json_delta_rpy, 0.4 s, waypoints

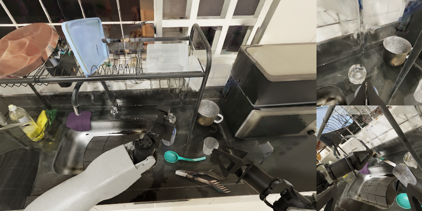R 385 -149 309, 77 64 -6, 46 -61 -64, 89. L 546 16 266, 85 -40 -34, -42 -91 0, 2. Base. Head 0 49. Camera 158 59 786, 66 -1 -75, -1 -100 0

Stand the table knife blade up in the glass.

{"right": {"position": {"x": 0.2, "y": -0.1, "z": 0.3}, "grip": 1.00}, "left": {"position": {"x": 16.1, "y": -7.4, "z": -78.4}, "rotation": {"roll": 5.7, "pitch": 11.7, "yaw": 0.5}, "grip": 0.00}, "head": {"pan": 0.0, "tilt": -0.1}}
